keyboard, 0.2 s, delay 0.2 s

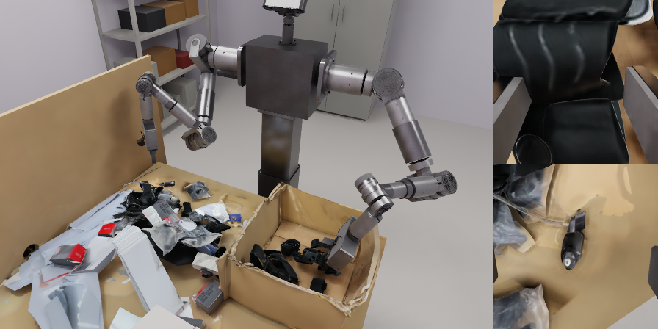R -389 797 1225, -3 100 -3, -32 2 95, 60. L 255 888 750, -33 93 17, 44 -1 90, 37. Camera 957, 0 56 83, 100 0 0

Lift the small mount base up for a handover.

R> x19 L> z12
